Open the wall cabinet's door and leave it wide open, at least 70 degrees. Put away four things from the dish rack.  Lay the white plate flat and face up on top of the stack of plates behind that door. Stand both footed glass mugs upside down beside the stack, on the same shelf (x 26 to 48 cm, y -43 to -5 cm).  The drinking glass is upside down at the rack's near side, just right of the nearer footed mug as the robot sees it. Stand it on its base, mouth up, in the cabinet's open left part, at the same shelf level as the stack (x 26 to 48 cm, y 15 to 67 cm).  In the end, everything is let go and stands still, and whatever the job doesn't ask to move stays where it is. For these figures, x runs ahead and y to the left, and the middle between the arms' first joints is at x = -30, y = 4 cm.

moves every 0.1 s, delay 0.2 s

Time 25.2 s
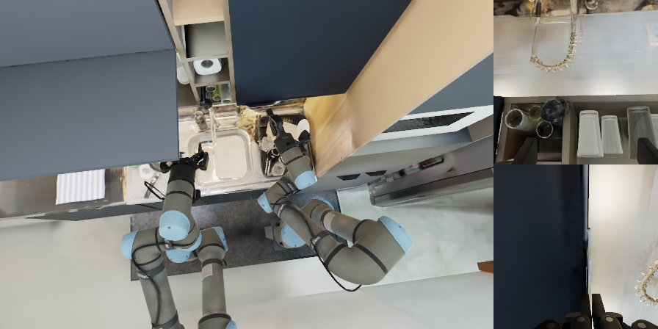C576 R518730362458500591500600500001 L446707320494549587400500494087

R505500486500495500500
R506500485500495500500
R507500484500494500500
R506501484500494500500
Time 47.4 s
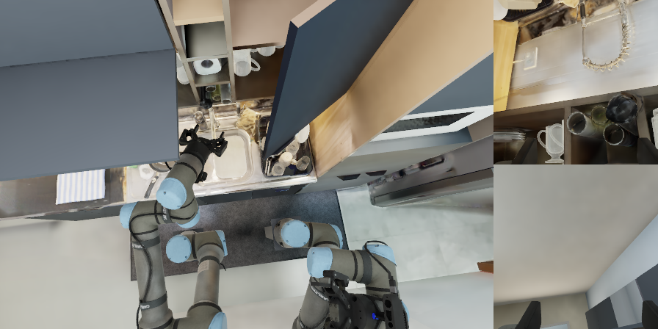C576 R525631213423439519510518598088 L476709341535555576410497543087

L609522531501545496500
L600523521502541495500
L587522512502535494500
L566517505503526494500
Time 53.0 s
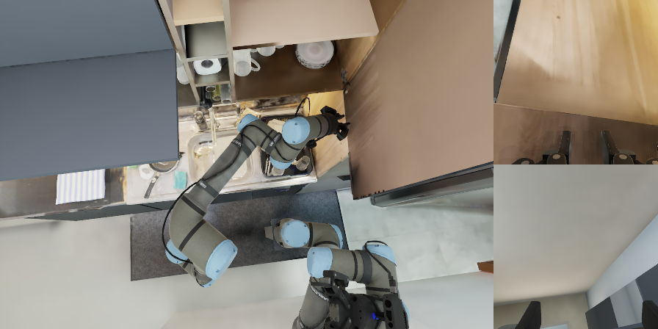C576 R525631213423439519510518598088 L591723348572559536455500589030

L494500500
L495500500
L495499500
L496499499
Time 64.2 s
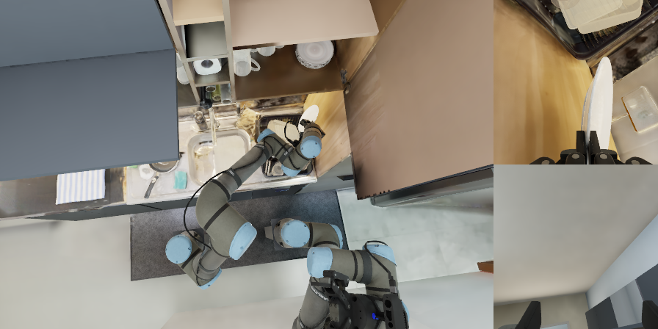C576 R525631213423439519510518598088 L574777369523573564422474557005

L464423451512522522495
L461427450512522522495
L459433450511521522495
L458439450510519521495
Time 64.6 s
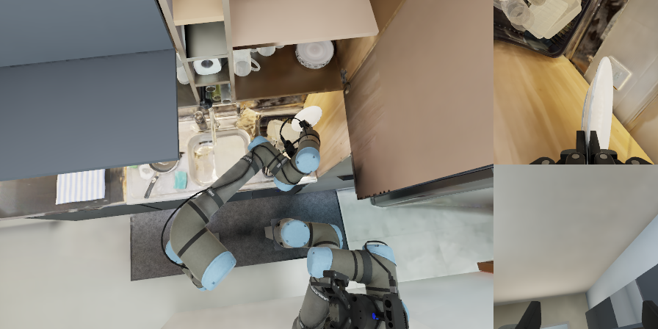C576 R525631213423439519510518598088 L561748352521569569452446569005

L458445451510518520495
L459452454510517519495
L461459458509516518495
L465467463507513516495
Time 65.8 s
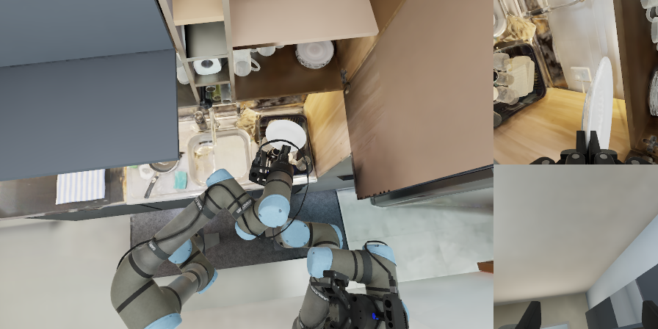C576 R525631213423439519510518598088 L530713319520562576515422560005

hold
L505498506
L515492521501500500495
L528484544503500499495
L539479567505500498495
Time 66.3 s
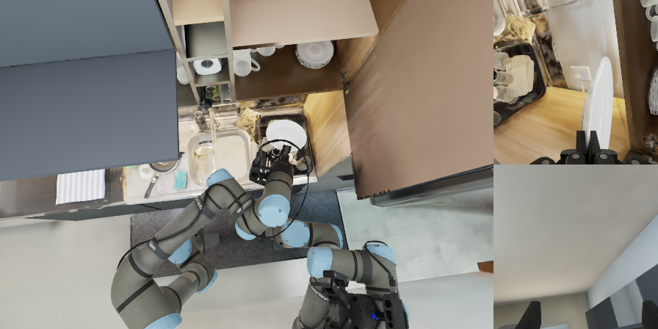C576 R525631213423439519510518598088 L532713321520562576515421560005

L546478587506500497495
L549482602507499497495
L547489611508499498495
L541498613508499499495
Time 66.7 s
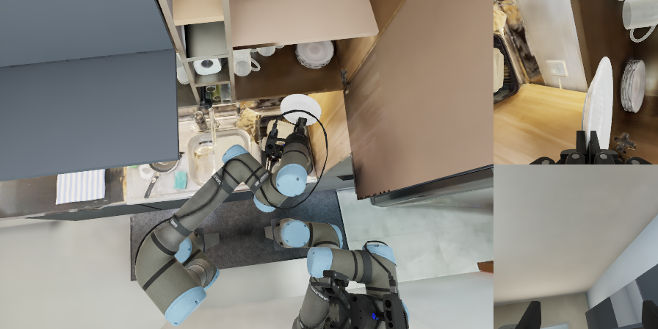C576 R525631213423439519510518598088 L548705350522555580512417554005

L533506612508499499495
L524512602508499499495
L515516587507499499495
L509515567506500500495
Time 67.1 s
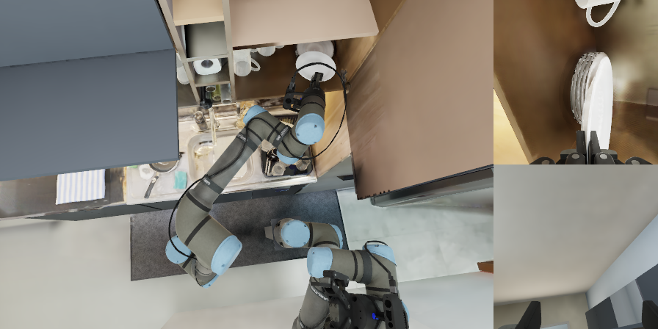C576 R525631213423439519510518598088 L561705391521546586510411545005

L504512542504500500495
L502506519
L500502504
hold
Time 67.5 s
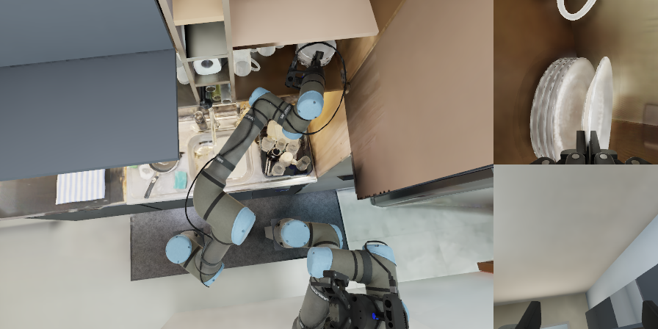C576 R525631213423439519510518598088 L563709408521541589510409540005

hold
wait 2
L501505502
L503510503
L503512503
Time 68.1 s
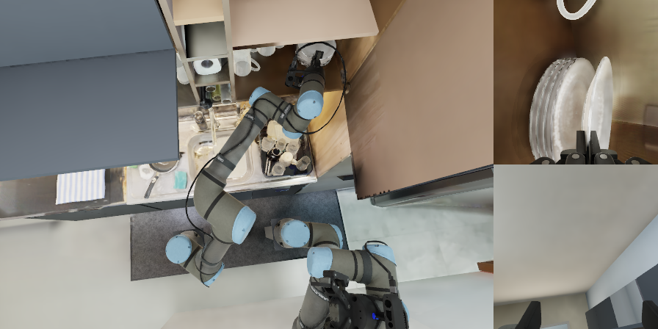C576 R525631213423439519510518598088 L563709409521541589510409540005

L502510501
L500506500
L500503500
L500500500500500500514
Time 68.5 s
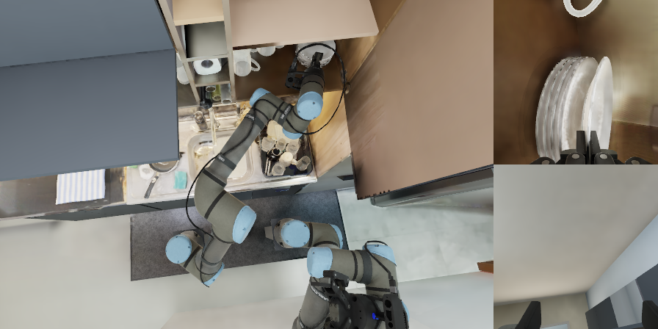C576 R525631213423439519510518598088 L564713410521541589510409540005

L500499500500500500508
L500499500500500500508
hold
hold
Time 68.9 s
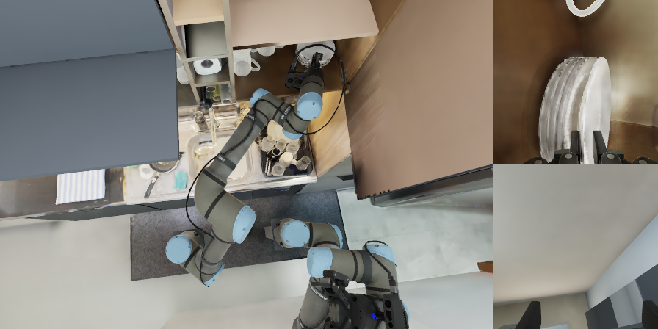C576 R525631213423439519510518598088 L564713410521541589510409540014

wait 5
L499498495
L498496491
L497494488
L499494488
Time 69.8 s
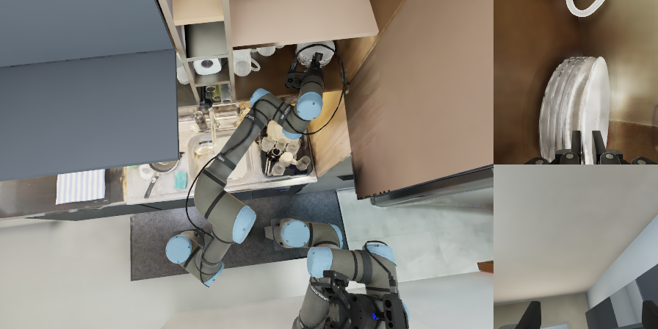C576 R525631213423439519510518598088 L563713409521541589510409540013

L499494489
L499495490
L498495491
L499497494
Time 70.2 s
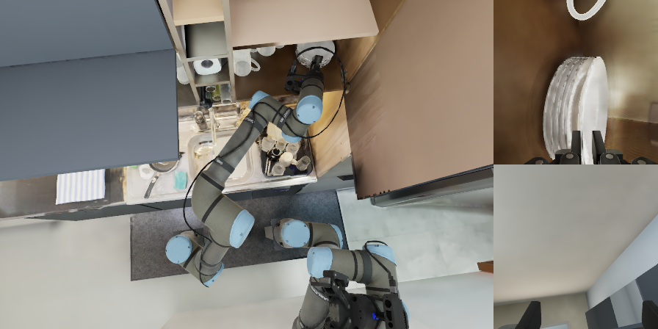C576 R525631213423439519510518598088 L563711405521541589510409540013

L499494493500500499540
L499490491500500499540
L498487488500500500540
L498487488500500500540
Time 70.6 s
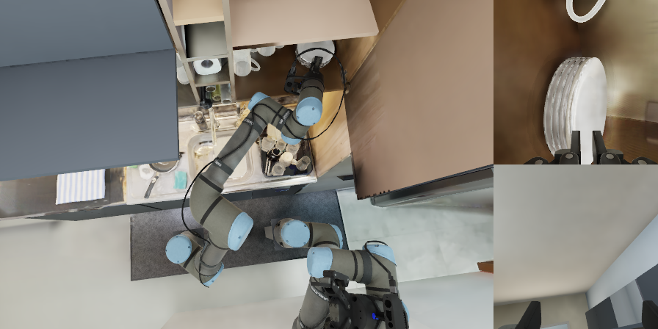C576 R525631213423439519510518598088 L562709403521541589509409540026

L499491492500500500540
L500495496500500500538
L501500499500500500526
L501500499500500500514
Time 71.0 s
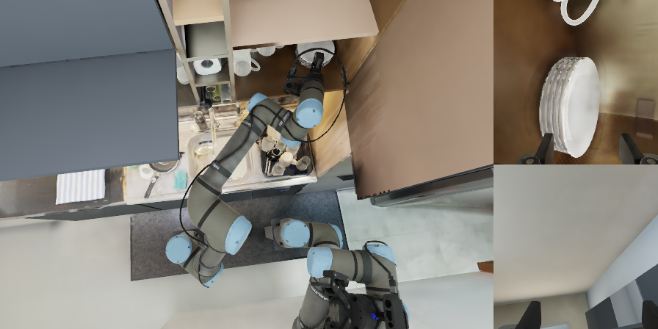C576 R525631213423439519510518598088 L561705400521541589509409540074

hold
hold
hold
hold
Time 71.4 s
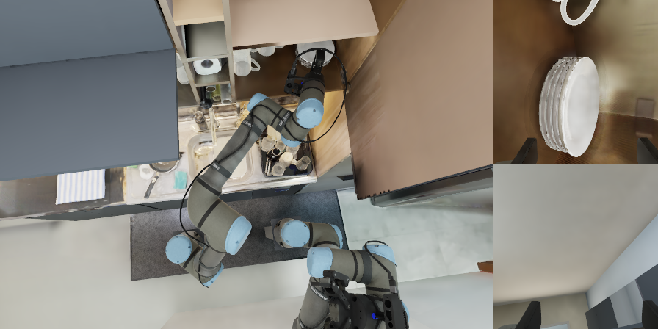C576 R525631213423439519510518598088 L561705400521541589509409540087

L501501498500500498500
L503502490500499493500
L505503479500499486500
L506504467499498479500
L506507458499499474500
L504508450498499470500
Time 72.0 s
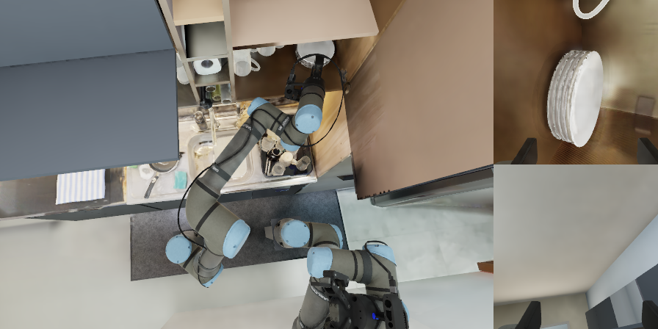C576 R525631213423439519510518598088 L563707395525539589498408540087

L501510444497500469500
L498510442496500469500
L495511443496501472500
L493510449496501475500
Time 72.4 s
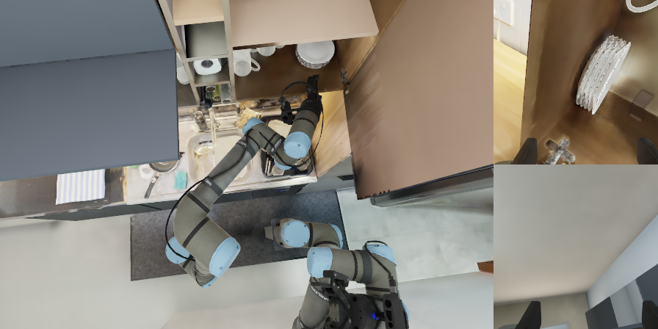C576 R525631213423439519510518598088 L564711374538529588461419543087

L493508459497502481500
L495504474498501488500
L498501488499501495500
L499499496
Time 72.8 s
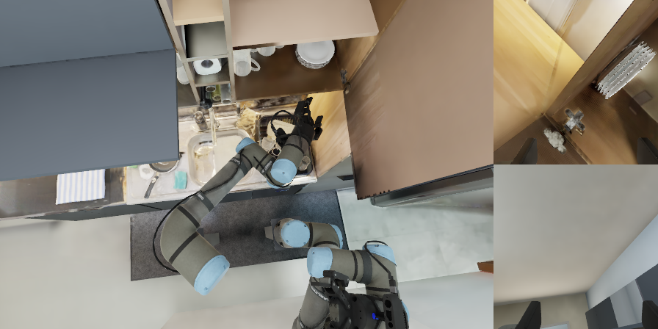C576 R525631213423439519510518598088 L561715358546521586442434547087

hold
hold
hold
hold
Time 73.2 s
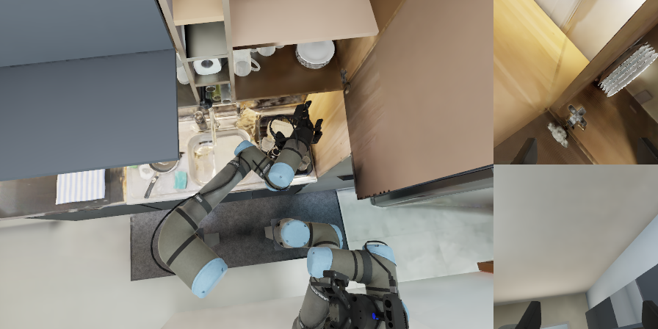C576 R525631213423439519510518598088 L561715357547521586441435548087

L502511502499500499500
L507542507495499497500
L512587512490497494500
L514630512484496491500
L509660505481494488500
L504609500487496492500
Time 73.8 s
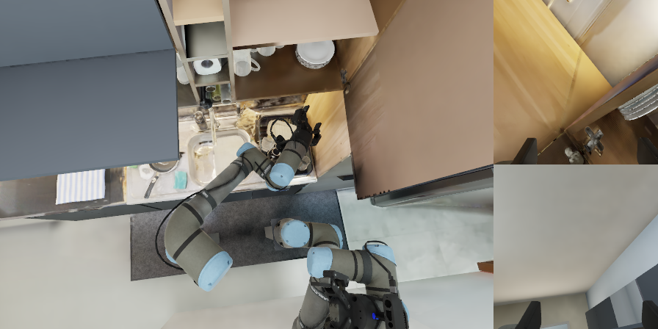C576 R525631213423439519510518598088 L564735360546526585437442552087

L495616490485495491500
L485635478482493490500
L487618480484494491500
L479610473485493492500
